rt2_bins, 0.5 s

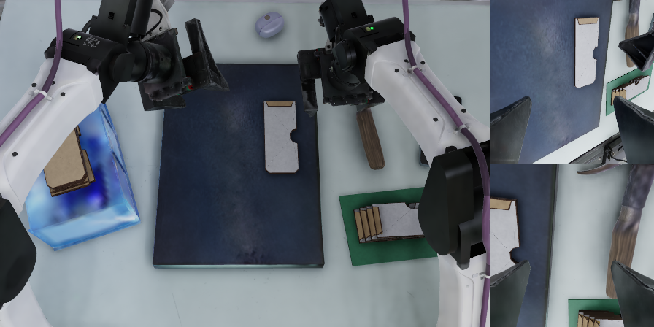R 450 -151 85, 33 4 -94, 13 -99 0, 83. L 421 84 177, 42 -51 -75, 3 -82 57, 84. Camera -4 2 880, 39 1 -92, 2 -100 0

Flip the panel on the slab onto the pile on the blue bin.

0 128 180 126 127 131 118 2 128 128 128 128 128 128 5
